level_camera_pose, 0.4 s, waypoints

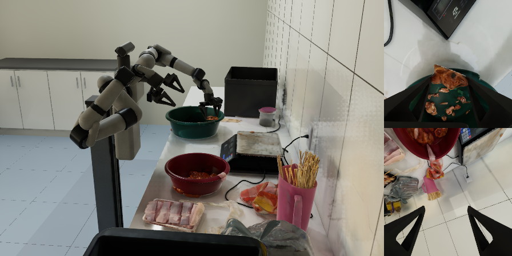R -59 421 1516, 79 61 -7, 37 -39 85, 89. L 111 697 2101, 12 97 -23, -86 -1 -50, 73. Camera 847, 0 34 94, 100 0 0
R485605629579561493537461585089 L528674775512597477414499450073

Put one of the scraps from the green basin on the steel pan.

L549672744523596485444500417071
